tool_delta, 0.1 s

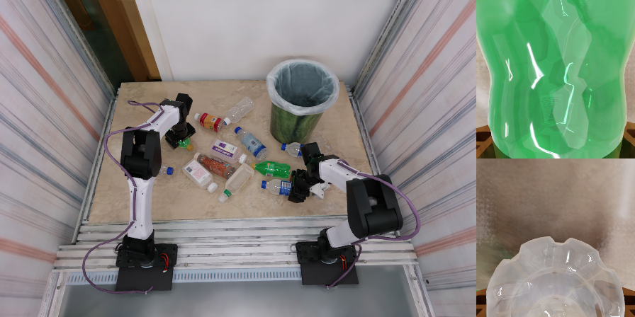R 203 947 391, -33 94 4, -20 -3 -98, 53. L -239 950 616, -12 99 11, 69 1 72, 57. Camera 969, 0 87 49, 100 0 0

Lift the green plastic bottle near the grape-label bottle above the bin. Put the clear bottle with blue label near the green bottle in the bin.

R505490506504503500459 L500501502499500501460
